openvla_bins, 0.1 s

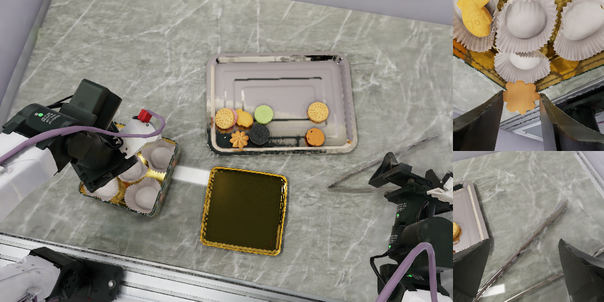R 361 31 659, 37 -85 38, 92 40 -1, 83. L -254 41 679, 3 21 98, 56 81 -19, 44. Camera 767, -1 -24 -97

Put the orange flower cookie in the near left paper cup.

128 128 128 128 128 128 255 127 129 130 128 128 128 87
